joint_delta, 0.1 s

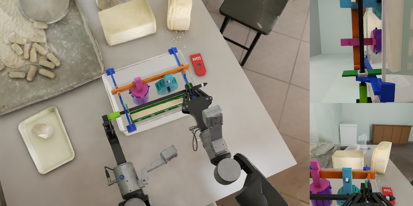R joints -25 13 -13 -116 5 2 -20, 452 -189 147, 100 -3 -6, -3 -100 1, 4. L joints 13 8 35 -99 87 33 6, 457 63 118, 100 -1 -2, -2 -2 -100, 15. Camera 181 27 968, 30 -12 -94, -38 -93 0

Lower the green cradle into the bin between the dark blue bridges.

R500500500500500500500496 L497491508508506505500485
